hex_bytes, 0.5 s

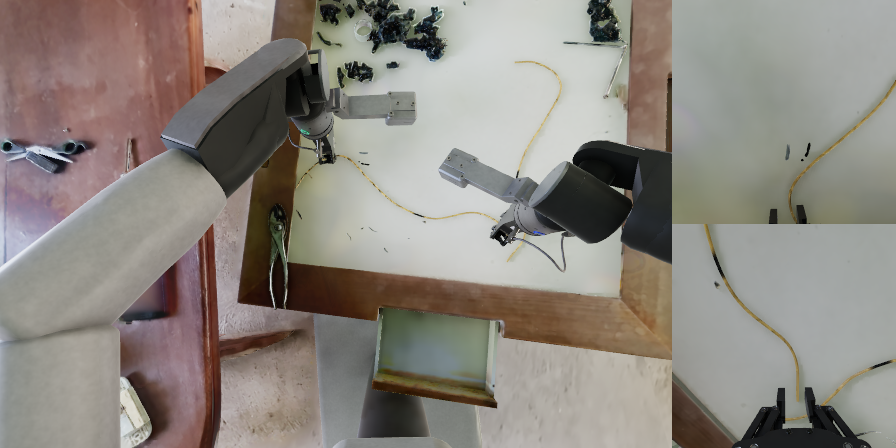R 194 678 71, 0 100 1, 62 -1 79, 19. L -111 678 219, 0 100 0, 5 0 -100, 20. Camera 723, -15 98 11, 99 15 0

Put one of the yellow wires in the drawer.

7FC828891801800794BC18028308937FF7FC80DBB6
